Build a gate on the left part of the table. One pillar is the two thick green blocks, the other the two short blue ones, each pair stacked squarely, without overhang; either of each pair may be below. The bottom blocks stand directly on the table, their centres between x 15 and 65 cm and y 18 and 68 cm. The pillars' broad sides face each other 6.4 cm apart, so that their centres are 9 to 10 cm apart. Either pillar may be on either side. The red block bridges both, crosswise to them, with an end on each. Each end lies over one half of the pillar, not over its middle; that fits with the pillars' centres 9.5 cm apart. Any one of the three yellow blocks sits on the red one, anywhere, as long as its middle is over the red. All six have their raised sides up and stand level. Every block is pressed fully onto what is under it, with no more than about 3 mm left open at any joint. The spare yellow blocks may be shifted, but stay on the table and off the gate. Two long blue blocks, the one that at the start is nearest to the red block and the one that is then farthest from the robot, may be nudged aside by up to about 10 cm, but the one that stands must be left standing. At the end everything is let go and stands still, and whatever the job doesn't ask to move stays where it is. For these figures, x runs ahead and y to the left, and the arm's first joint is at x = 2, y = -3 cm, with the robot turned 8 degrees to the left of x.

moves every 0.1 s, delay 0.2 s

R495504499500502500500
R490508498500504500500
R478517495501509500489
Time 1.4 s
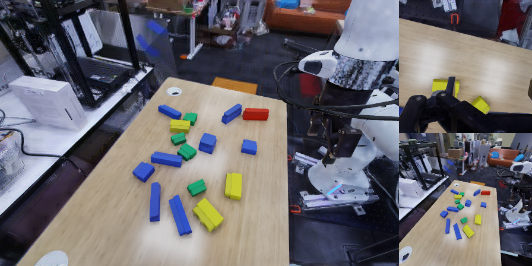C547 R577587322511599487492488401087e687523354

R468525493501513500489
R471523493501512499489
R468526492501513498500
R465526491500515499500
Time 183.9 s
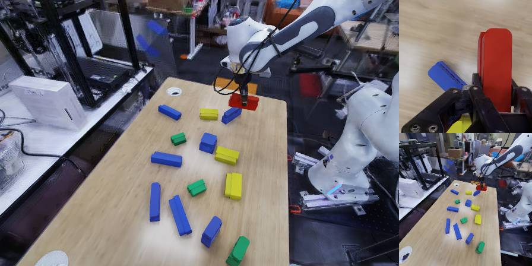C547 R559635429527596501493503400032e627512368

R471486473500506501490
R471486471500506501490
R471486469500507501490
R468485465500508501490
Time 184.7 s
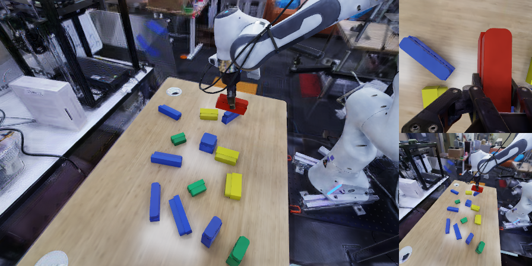C547 R542628413522598499484502401032e626511365

R477489467499506500490
R476490465499506500490
R477490463499507500490
R475490458498508499490
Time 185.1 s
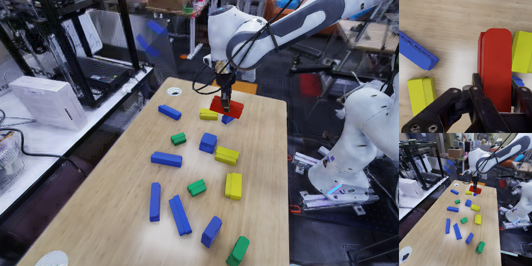C547 R536625404520598497481501402032e626511364

R479492465499506499490
R479492463499506499490
R479493461499507498490
R478493456498507498490
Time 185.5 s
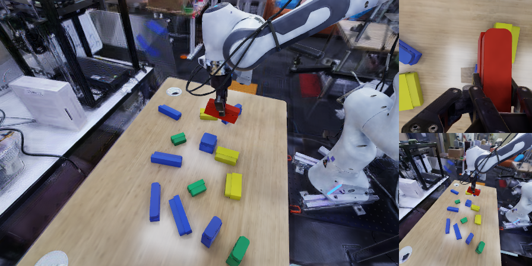C547 R530621393518598495476499403032e625511362

R481495464499506498490
R481497462499506498490
R481498460499507497490
R480499454498507497490
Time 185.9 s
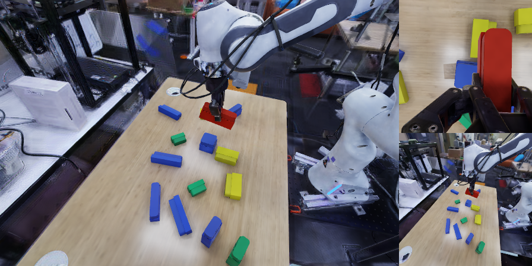C547 R525618382517598492472497404032e625511361

R482500462499506496490
R483502461499506496490
R483503459499507496490
R482503454499507496490
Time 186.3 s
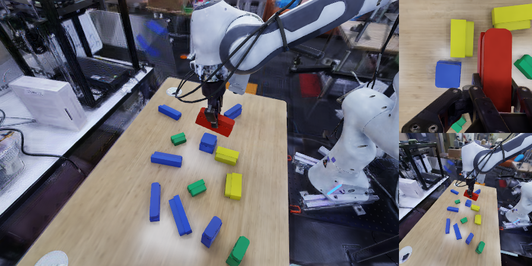C547 R522616371517598489468495405032e624511360

R484504461499506495490
R486504459499506495490
R487505457499506495490
R488505452499507495490
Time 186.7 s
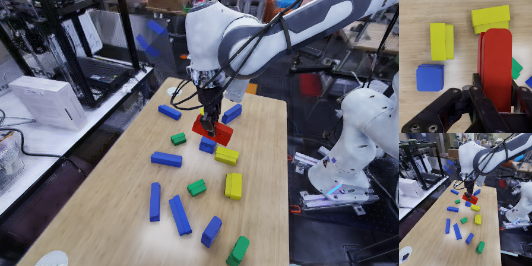C547 R519615359517598487464494407032e623512358

R490505460500506495490
R491505457500506494490
R492505455499506494490
R493506450499506494490
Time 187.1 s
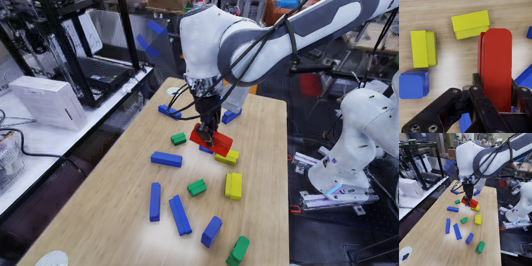C547 R518614348518597485460493408032e621512356

R493507459500505495490
R494507457500506494490
R495507454500506494490
R496507449499507493490
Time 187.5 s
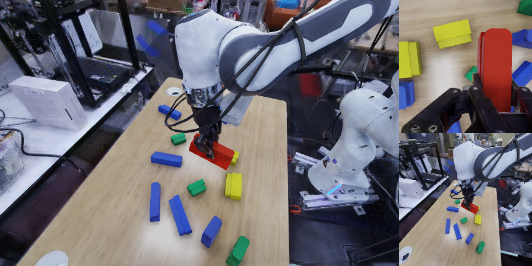C547 R518614337519597483458493410032e620512354

R496507457500506494490
R497508456500505493490
R498508454500506493490
R498508449500506492490
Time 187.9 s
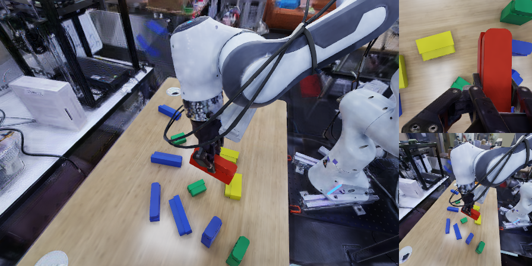C547 R519613324521596481453493412032e618513352

R497509457500505493490
R498510455501505493490
R499511454501506493490
R500511450500506492490
